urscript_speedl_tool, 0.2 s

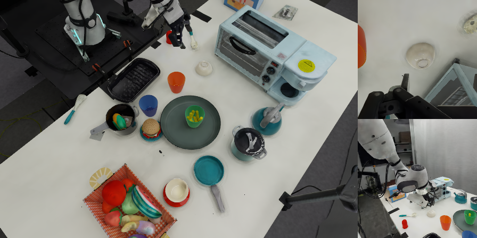R 39 718 745, 42 91 2, 32 -17 93, 87. Camera 880, 1 89 45, 100 -1 0

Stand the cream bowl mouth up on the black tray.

speedl(in_tool([-0.049, -0.016, 0.127, 0.09, -0.23, -0.20]), a=5)
rq_move(0)
